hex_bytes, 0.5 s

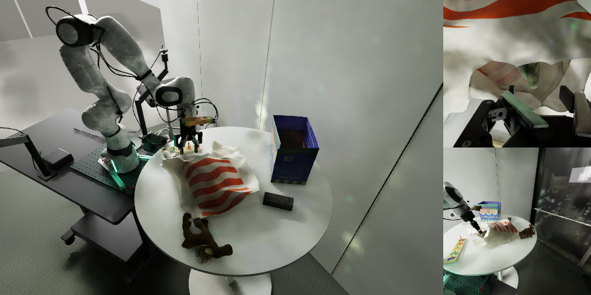R -157 751 918, 0 91 -41, -82 -23 -53, 71. Camera 857, 0 62 79, 100 0 0

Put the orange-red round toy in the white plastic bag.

5B17F139D82D4EB7AA2E8
